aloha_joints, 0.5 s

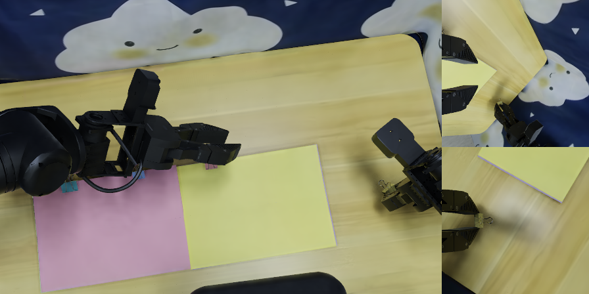R joints -23 -91 39 -134 -117 66 -35, 232 -332 49, 0 2 -100, 54 -84 -2, 23. L joints 61 131 39 -122 115 10 -15, 351 -13 164, 1 -81 -58, -74 -39 54, 39. Camera 156 25 1018, 22 -3 -98, -13 -99 0
[1.073, 2.279, 0.677, -2.129, 2.000, 0.169, -0.256, 0.36, -0.403, -1.596, 0.687, -2.331, -2.035, 1.159, -0.614, 0.21]

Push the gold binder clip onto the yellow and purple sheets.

[1.168, 2.281, 0.709, -2.235, 2.094, -0.003, -0.020, 0.37, -0.463, -1.604, 0.638, -2.434, -1.908, 1.127, -0.452, 0.11]
